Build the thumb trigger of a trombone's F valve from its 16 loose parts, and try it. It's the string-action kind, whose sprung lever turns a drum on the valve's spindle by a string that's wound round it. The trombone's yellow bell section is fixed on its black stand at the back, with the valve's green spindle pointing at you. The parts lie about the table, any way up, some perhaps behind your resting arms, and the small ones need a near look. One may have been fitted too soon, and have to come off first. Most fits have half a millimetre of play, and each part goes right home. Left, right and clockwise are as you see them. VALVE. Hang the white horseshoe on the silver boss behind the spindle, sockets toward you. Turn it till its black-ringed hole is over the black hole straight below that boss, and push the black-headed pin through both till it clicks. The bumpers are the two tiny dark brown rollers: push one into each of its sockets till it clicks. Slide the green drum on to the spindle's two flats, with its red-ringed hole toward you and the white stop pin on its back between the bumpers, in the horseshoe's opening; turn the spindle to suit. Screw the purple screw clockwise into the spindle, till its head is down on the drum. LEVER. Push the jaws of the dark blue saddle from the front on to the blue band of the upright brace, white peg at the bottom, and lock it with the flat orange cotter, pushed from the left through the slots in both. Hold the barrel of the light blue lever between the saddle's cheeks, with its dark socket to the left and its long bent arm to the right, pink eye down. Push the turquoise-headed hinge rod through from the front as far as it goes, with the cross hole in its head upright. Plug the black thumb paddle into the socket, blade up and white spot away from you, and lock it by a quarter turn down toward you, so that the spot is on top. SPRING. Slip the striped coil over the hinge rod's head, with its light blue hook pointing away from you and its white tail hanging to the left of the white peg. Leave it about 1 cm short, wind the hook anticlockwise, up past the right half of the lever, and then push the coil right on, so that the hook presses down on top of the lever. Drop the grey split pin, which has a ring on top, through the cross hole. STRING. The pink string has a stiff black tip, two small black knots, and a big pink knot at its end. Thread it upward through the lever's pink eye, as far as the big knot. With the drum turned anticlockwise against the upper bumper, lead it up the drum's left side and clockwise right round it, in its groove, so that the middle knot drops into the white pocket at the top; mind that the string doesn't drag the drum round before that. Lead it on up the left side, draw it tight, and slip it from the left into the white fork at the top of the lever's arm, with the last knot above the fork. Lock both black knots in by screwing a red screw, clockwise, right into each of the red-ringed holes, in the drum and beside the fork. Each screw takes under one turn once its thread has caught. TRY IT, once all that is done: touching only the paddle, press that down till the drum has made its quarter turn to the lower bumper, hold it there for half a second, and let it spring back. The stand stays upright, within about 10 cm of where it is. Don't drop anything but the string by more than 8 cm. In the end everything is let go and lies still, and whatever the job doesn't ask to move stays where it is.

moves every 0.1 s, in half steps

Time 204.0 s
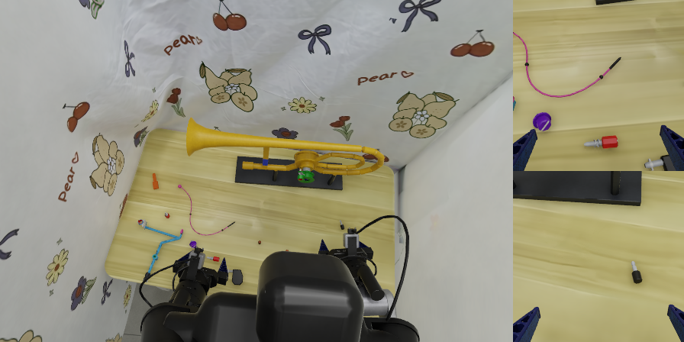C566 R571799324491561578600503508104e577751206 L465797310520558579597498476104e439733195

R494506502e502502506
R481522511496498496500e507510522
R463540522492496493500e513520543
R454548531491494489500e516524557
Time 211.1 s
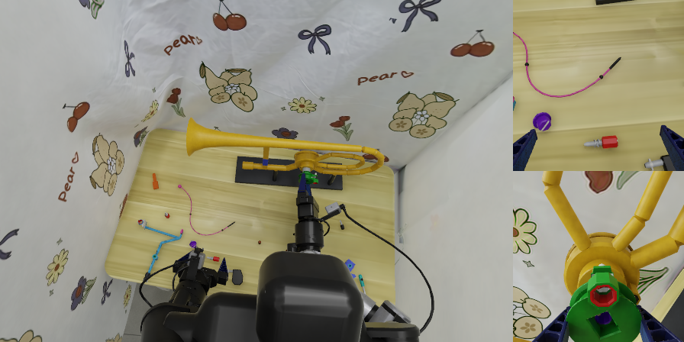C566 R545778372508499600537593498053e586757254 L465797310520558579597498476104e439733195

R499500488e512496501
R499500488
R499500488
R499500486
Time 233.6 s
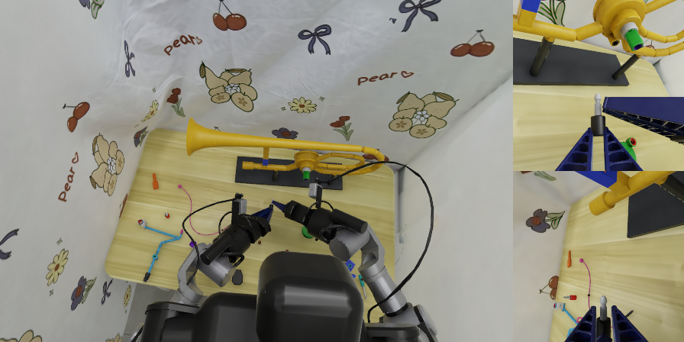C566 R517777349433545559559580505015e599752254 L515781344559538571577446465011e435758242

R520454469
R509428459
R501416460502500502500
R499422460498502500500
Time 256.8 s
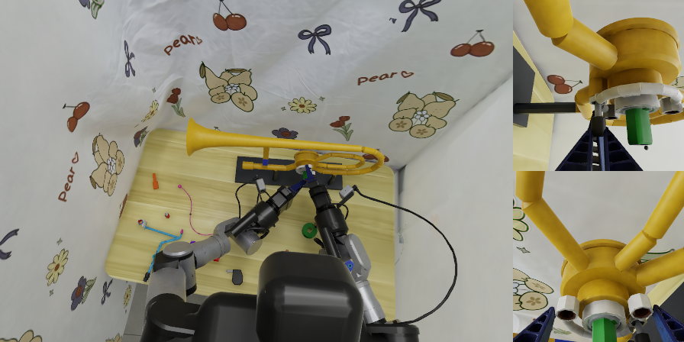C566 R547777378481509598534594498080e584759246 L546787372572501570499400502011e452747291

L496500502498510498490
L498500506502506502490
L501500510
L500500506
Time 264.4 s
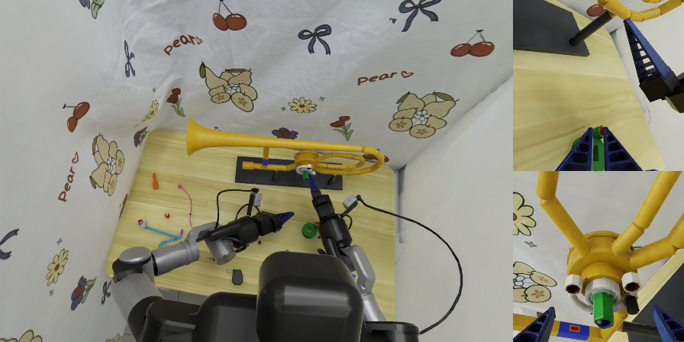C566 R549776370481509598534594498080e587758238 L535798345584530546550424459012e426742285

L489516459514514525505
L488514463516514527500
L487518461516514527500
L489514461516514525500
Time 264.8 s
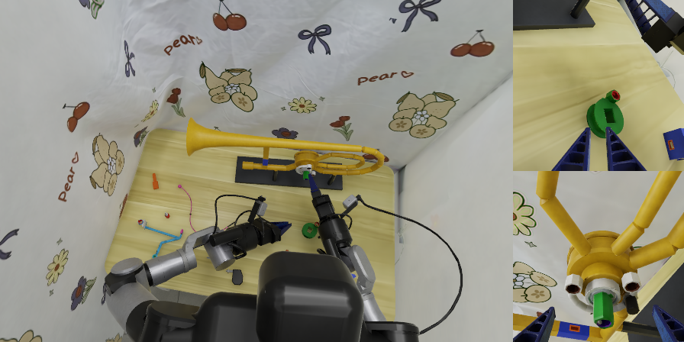C566 R549776370481509598534594498080e587758238 L532802337581543541559442444015e422744279

L489516461516516527506
L489516461516516527506e491504483
L487516461516514527505
L489516459516514527500
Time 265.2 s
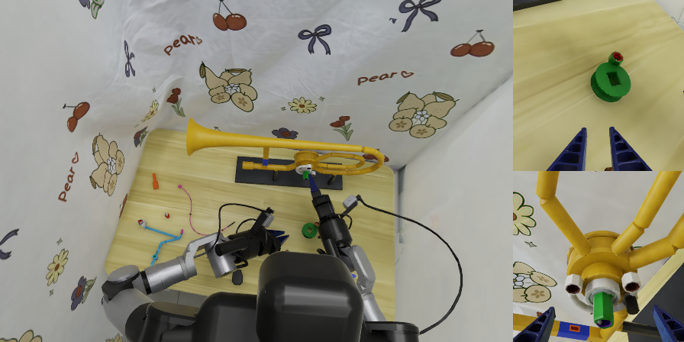C566 R549776370481509598534594498080e587758238 L529806328575554538562463431021e421746274

L491514458516514527500
L489514461516514527500
L491516460513514523506
L494514464511512519506
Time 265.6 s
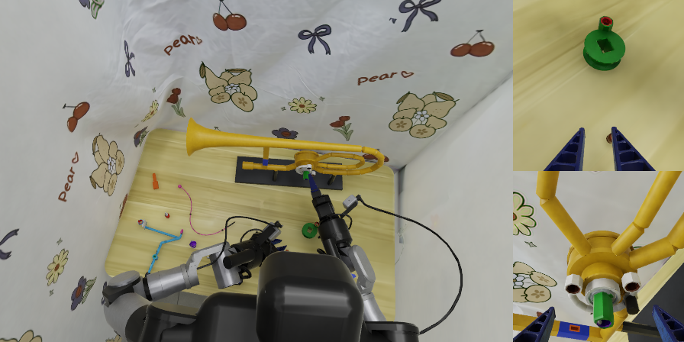C566 R549776370481509598534594498080e587758238 L527810321567564538560483422026e421747271

L494512470509510517500
L499506482503506510500
L499506486502504506500
L497506486506506508500
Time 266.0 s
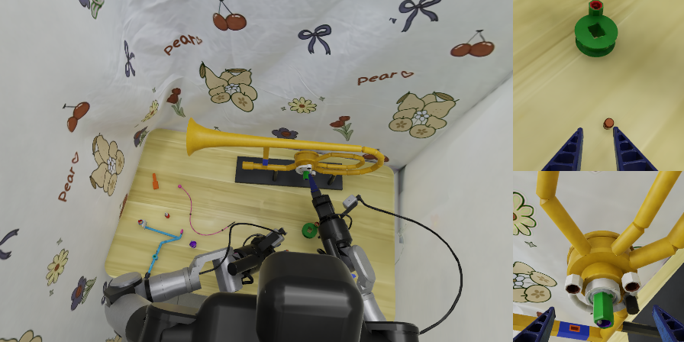C566 R549776370481509598534594498080e587758238 L526811318564567538557492418027e422748271

L497508482505506510500
L497506484503504508500
L497504486502504506500
L497506488503504508500
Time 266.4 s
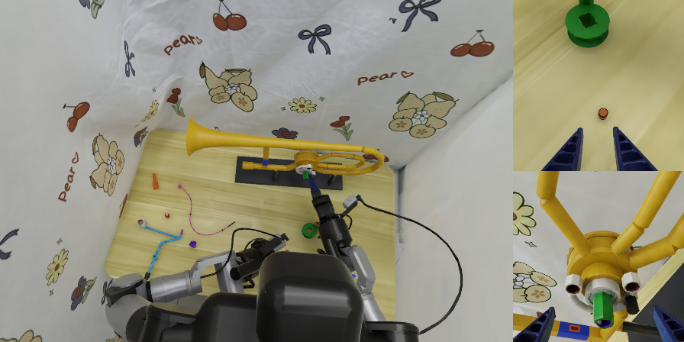C566 R549776370481509598534594498080e587758238 L525812316561570538555497416027e422749270

L497506488504504508500
L499502490504502504500
L499502492
L500502494
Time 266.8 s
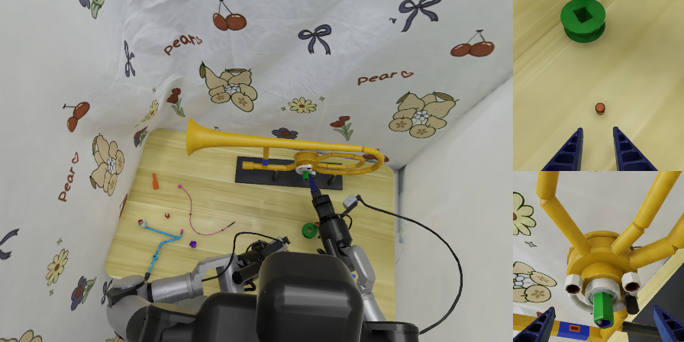C566 R549776370481509598534594498080e587758238 L525813315560570539554500416027e423749269

hold
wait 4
R504500502e502500500
R514502507498504500500e502500504
R533504514496508500500e506498508
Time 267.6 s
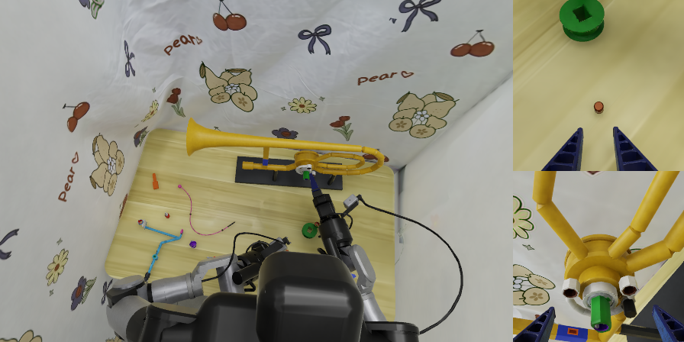C566 R551777370483510598534594496080e587758239 L525813314560570538554500416027e423749269

R547504519494510498500e509498511
R560508522490514499500e511496513
R568508524488516501500e513496517
R570508524486516501500e513494519
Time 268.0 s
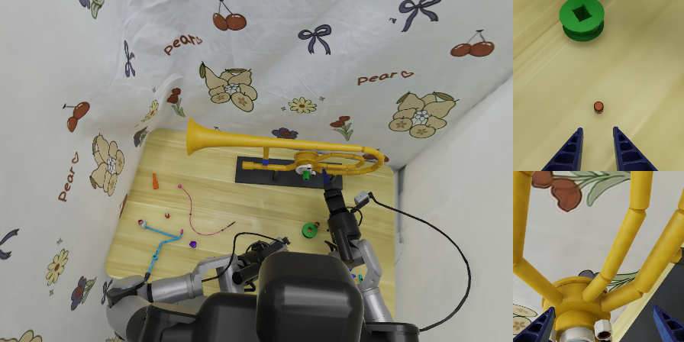C566 R563780375493519598533593484080e589757241 L525813314560570538554500416027e423749269

R572510524484514501500e515494521
R568510522482512503500e518492525
R565514516480512503500e518492525
R555514513478508503500e518490527
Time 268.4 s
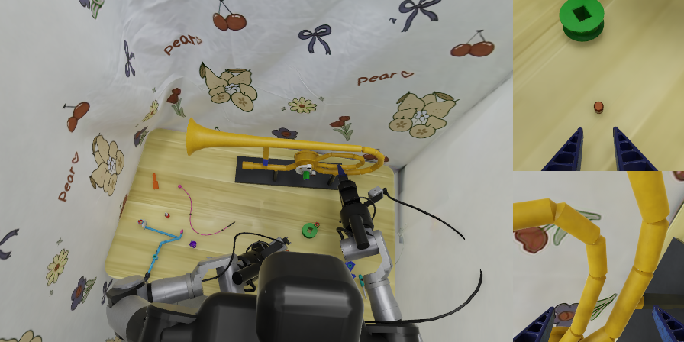C566 R576783378500534594529590468080e592756246 L525813314560570538554500416027e423749269

R543510507476502506500e518490527
R530504504476496508500e518488529
R518496501479492509500e520486529
R506488498481488509500e520486529
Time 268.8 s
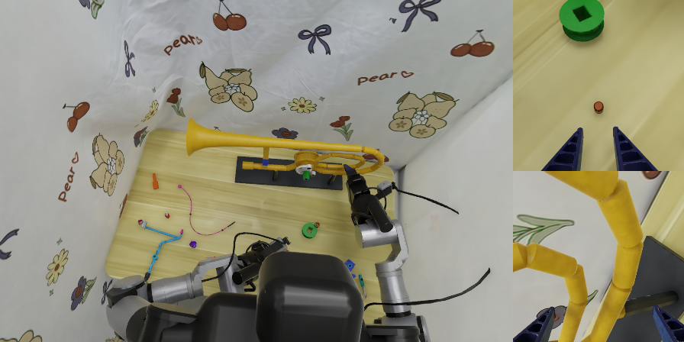C566 R580785378493550586526584453080e596753252 L525813314560570538554500416027e423749269

R492482495483484511500e518486527
R479472491487478511500e516486527
R473462488489474511500e516484525
R469454484493474512500e515484523
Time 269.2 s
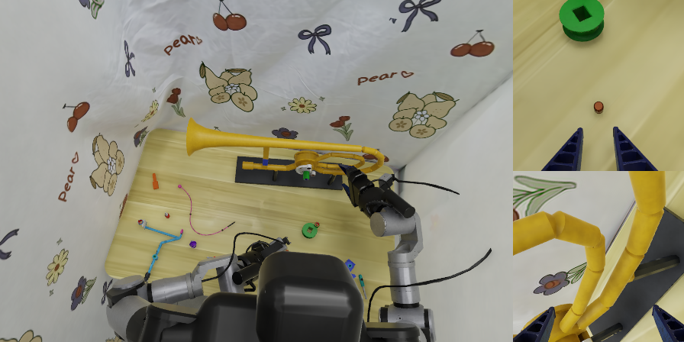C566 R574779375473557578528582449080e599751257 L525813314560570538554500416027e423749269

R465448482497472510500e515484521
R465446478499470510500e513486519
R467442478503472510500e511486519
R473448478503476508500e511488515
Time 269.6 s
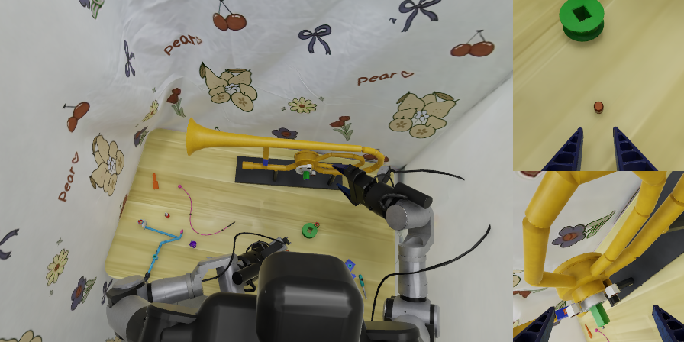C566 R565769369453555569532583455080e602748261 L525813314560570538554500416027e423749269

R475452480504478506500e509488513
R479456483504480506500e507490512
R487468487504486504500e505492510
R496480494502494502500e504496504
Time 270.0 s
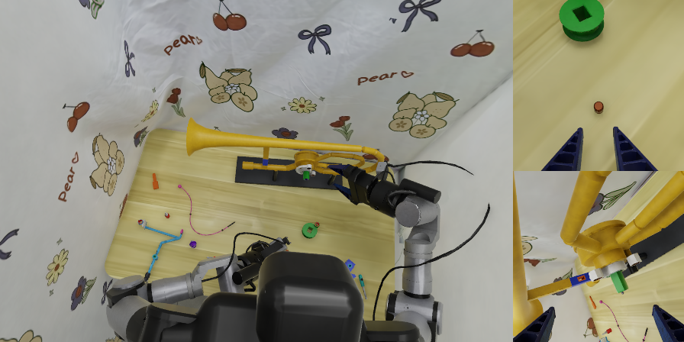C566 R561761366442552563535586462080e603746263 L525813314560570538554500416027e423749269

R500492498e502498502
R502494502
hold
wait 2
L508512505
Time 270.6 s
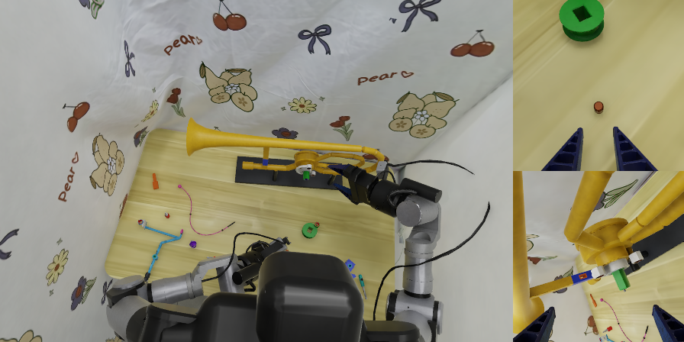C566 R561760366442552563535586462080e603746263 L526813314560570538554500416027e423749269

L515520509
L513518509
L511514509
L511512509
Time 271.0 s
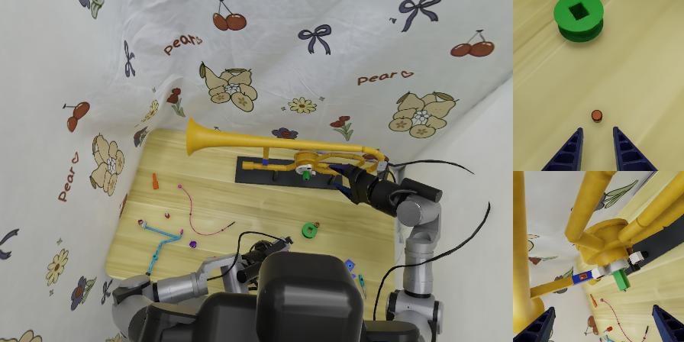C566 R561760366442551563535586462080e603746263 L528817316560570538554500416027e426751270

L510510507
L506506506
L504504506
L506506506
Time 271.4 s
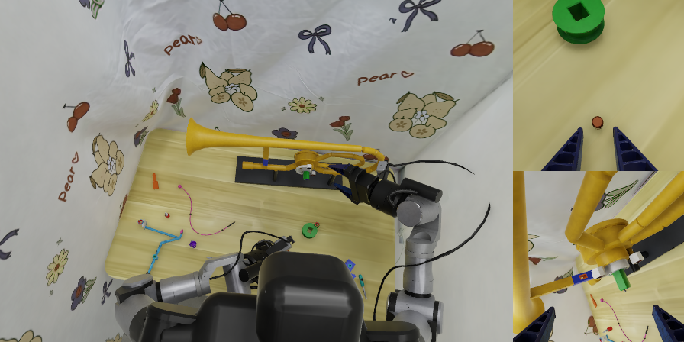C566 R561760366442551563535586462080e603746263 L529818316560571538554500416027e428752270

L508506505
L506506506
L504504506
L502502504
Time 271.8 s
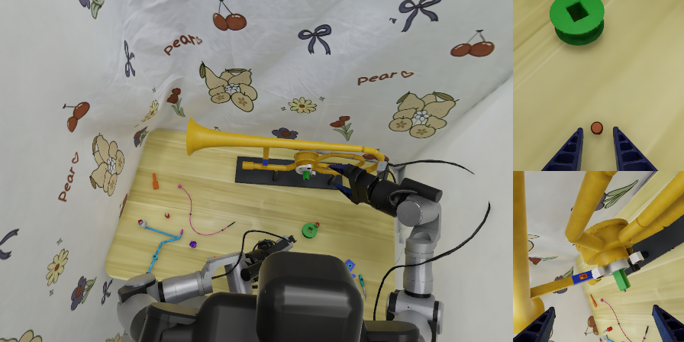C566 R561760366442551563535586462080e603746263 L530820317560571538554500416027e429752270

hold
L502498502500502500473
L502498502500502500473
L498500502500500500486
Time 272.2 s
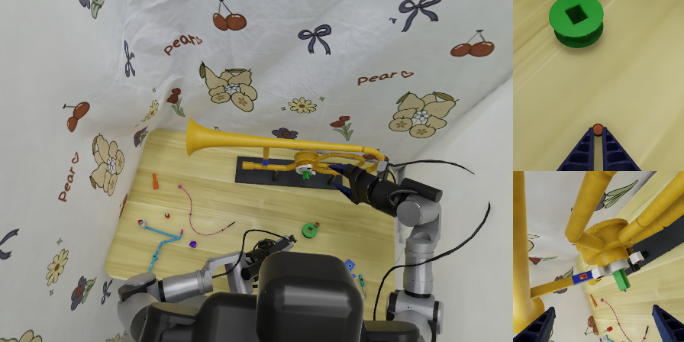C566 R561760366442551563535586462080e603746263 L531819317560570538553500416009e429752271

L498502500500500500492
L500502500500500500492
L500500500500500500492
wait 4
L500470502502502502492
